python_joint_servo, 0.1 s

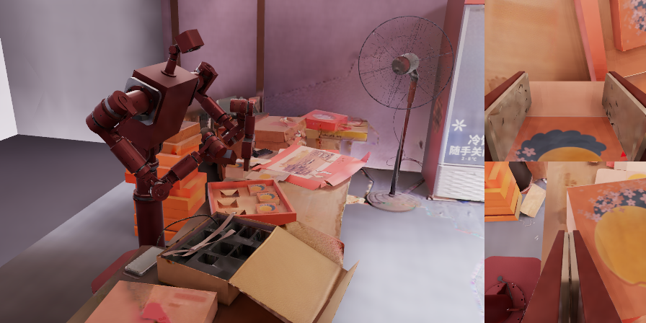R joints 151 -98 -128 -88 53 86 -37, 246 106 128, -4 74 -67, 100 4 -2, 0. L joints 14 101 -37 -89 -48 124 -86, 343 134 121, -6 -1 -100, 20 -98 0, 45. Camera 977 -1679 846, -32 88 -34, 94 34 0
right.servo_j([2.635, -1.719, -2.230, -1.538, 0.923, 1.493, -0.650])
right.gripper.move(0.000)
left.servo_j([0.250, 1.764, -0.644, -1.552, -0.829, 2.165, -1.508])
left.gripper.move(0.045)

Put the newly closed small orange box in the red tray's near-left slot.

right.servo_j([2.632, -1.704, -2.191, -1.539, 0.944, 1.539, -0.701])
left.servo_j([0.220, 1.760, -0.600, -1.532, -0.874, 2.122, -1.575])
left.gripper.move(0.044)
